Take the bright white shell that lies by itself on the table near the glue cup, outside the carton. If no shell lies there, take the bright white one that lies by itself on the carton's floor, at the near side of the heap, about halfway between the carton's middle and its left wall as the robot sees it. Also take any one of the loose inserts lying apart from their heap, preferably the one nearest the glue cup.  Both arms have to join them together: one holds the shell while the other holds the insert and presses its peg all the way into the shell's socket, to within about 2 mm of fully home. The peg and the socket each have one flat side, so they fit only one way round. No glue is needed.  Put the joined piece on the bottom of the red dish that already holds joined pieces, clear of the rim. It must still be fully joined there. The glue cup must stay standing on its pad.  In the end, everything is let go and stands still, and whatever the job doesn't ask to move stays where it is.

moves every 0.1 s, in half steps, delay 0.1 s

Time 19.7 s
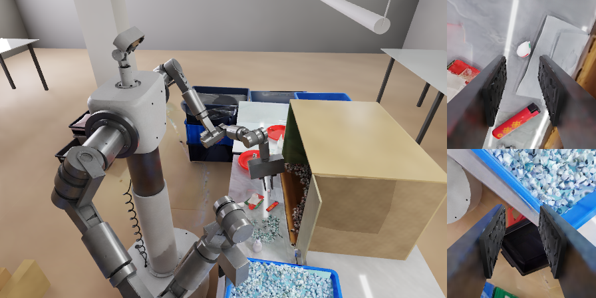C534 R503703366500600500555500417027e461678333 L560731501517598498598483513027e499680556 E500541

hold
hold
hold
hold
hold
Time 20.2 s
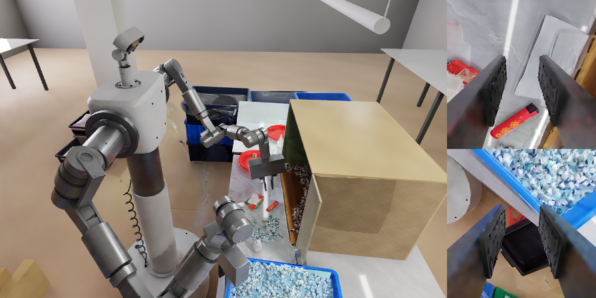C534 R503703366500600500555500417027e461678333 L560731500517598498598483513027e500680557 E500541

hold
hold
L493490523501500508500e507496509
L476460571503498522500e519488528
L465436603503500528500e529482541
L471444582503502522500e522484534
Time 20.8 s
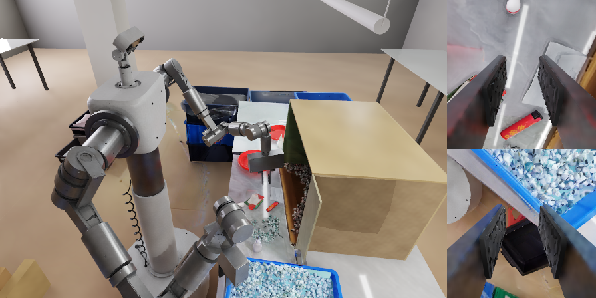C534 R503703366500600500555500417027e461678333 L554723512504600499599496513027e502679560 E500541

L488476536501500510500e510492513
L499496506
hold
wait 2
L500514498e496506502
L500538500e489516507
